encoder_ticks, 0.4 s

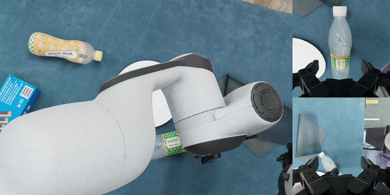R joints 1 -41 1 -154 -1 114 46, 331 -243 316, 1 -2 -100, -100 -2 -1, 85. L joints -14 22 -29 -119 17 123 -40, 398 -82 117, -14 22 -97, -85 -53 0, 85. Camera 262 -6 992, 21 7 -97, 32 -95 0
2060,1582,2055,297,2042,3340,2568,85,1893,2297,1723,691,2243,3443,1593,85

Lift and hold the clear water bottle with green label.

2060,1582,2055,297,2042,3340,2568,85,1898,2303,1736,634,2263,3507,1584,85
